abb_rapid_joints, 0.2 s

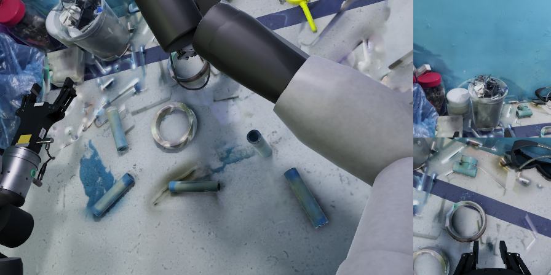R joints 43 23 -48 -89 111 64 -72, 504 -68 91, 35 14 -93, 33 -95 -1, 32. L joints 22 8 -1 -120 -8 23 -6, 465 214 147, 95 -15 -28, -14 -99 3, 70. Camera 126 -244 685, 31 28 -91, -10 -94 -33
T_ROB_R: MoveAbsJ [43.4,22.9,-48.3,-88.7,110.7,64.4,-72.3], vmax, fine, tool0;
T_ROB_R: g_MoveTo 31.6;
T_ROB_L: MoveAbsJ [21.7,8.0,-1.0,-119.5,-8.2,23.4,-6.2], vmax, fine, tool0;
T_ROB_L: g_MoveTo 70.4;

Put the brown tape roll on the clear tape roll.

T_ROB_R: MoveAbsJ [47.3,22.9,-52.4,-85.7,112.7,63.4,-71.3], vmax, fine, tool0;
T_ROB_R: g_MoveTo 30.3;
